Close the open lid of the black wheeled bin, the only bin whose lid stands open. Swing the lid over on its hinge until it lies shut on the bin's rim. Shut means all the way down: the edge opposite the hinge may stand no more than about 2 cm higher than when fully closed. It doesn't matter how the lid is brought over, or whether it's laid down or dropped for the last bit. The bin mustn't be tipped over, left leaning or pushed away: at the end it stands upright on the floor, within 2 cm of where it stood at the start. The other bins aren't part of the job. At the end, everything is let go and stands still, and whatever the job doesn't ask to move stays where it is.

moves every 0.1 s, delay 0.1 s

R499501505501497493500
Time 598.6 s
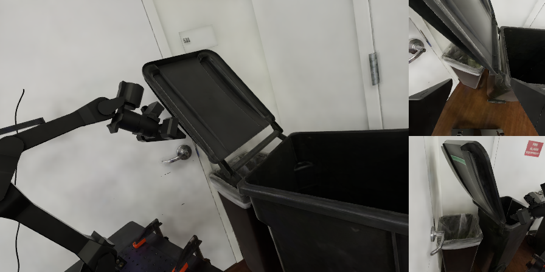C514 R459535414551564558575500434087

R498502510503493485500
R498502513503492481500
R498501514504493481500
R498501514504495481500
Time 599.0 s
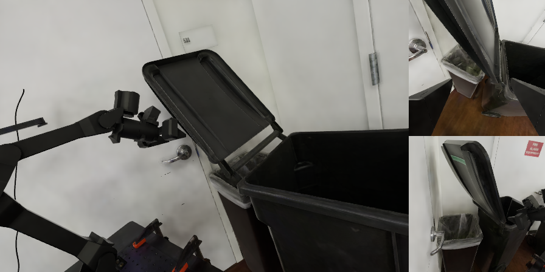C514 R458536418556552564580487441087

R499501514504495480500
R500500514504496480500
R501501514505497481500
R502500514506498482500
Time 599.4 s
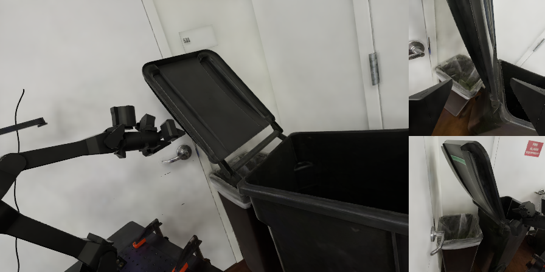C514 R457537424563532571578468446087

R503500513505499482500
R504500513505501482500
R505500513506502482500
R507499512506503483500
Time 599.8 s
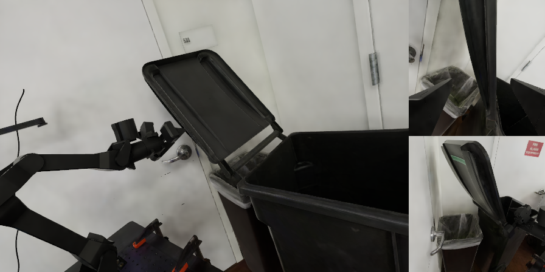C514 R458537429567510574569454444087

R508498511505504484500
R506499506503503491500
R505500505501501497500
R507500506
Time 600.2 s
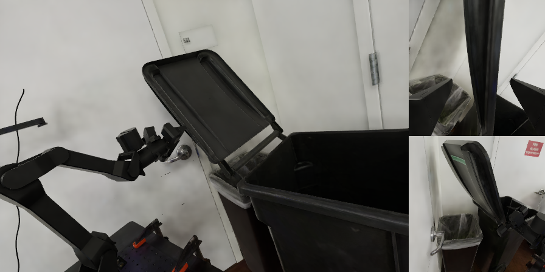C514 R461537433570494571558446439087

R507499507
R507499506
R507499505
R506499505
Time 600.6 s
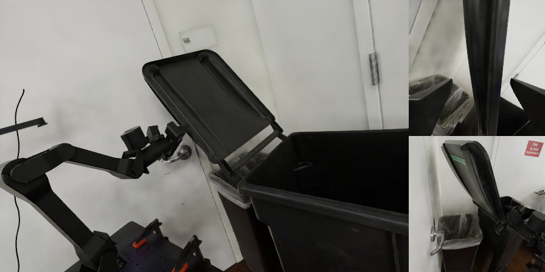C514 R464537436570494571558446439087

R505499504
R505499504
R505499504
R504499504
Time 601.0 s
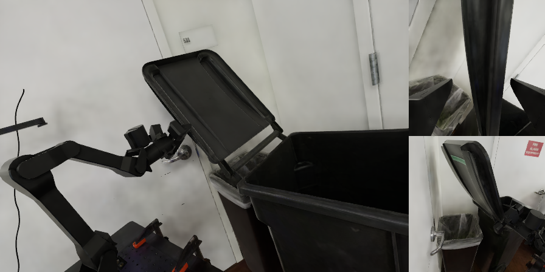C514 R466537438570494571558446439087

R503499503
R503499503
R504500503
R504499503
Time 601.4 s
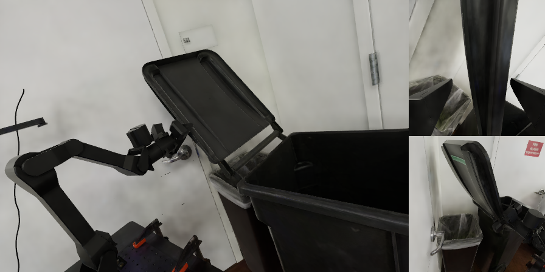C514 R467537439570494571558446439087

R504500503
R504500503
R504499503
R503499503
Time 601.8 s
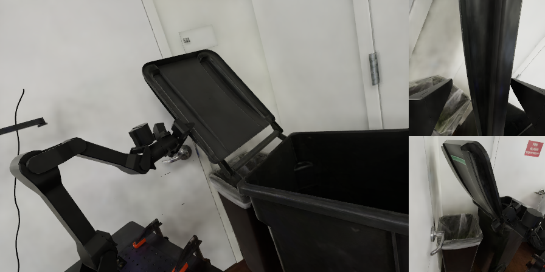C514 R469537440570494571558446439087

R503498503
R503499502
R502499501
hold
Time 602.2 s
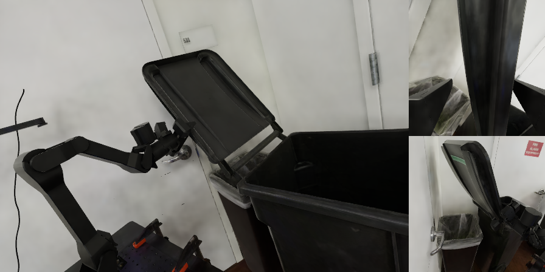C514 R469537441570494571558446439087

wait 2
R501499499501500501475
R502498498501500501475
R504495496503500502489
R505493494504500503509
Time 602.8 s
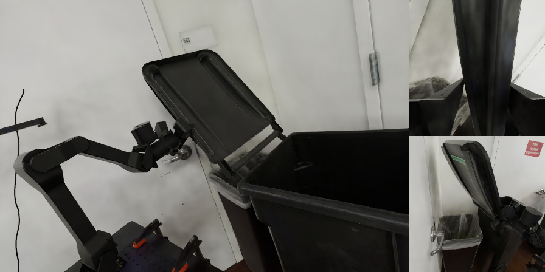C514 R471536440570494571558448438065

R506493492505500503500
R507493491505500503500
R508494490505500504500
R509492489506501505500
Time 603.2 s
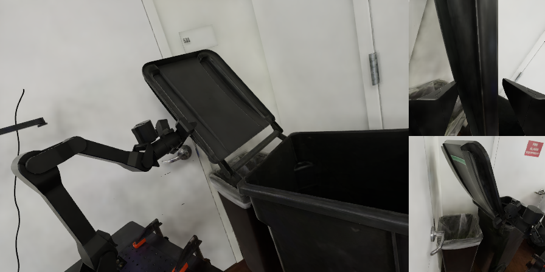C514 R472535438568494573563455437063

R511489487507502504500
R512489486508502504500
R511491488507501504500
R510492488506501504500
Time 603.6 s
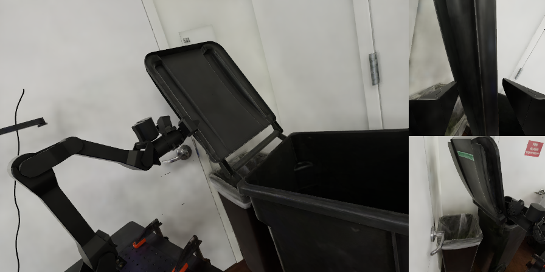C514 R475532435570492571565464433063

R511492487506502504500
R512492487507502504500
R512493487507501505500
R510493488506501504500
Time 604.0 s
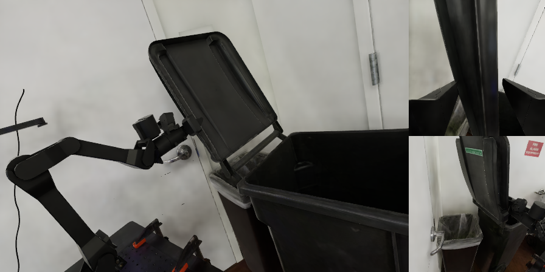C514 R479530431571491570566474429063

R510494488506502504500
R511496487506502505500
R512496487507501505500
R511496487507501505500
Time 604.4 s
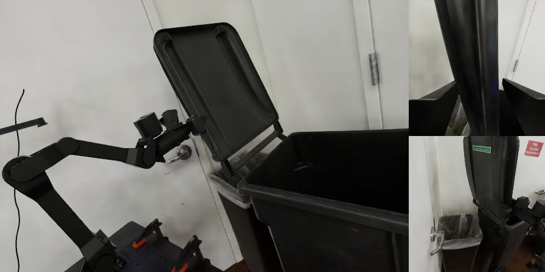C514 R484528426573490567566486426062

R510497488506502504500
R510498489505502504500
R511499488506501505500
R511499488506501506500
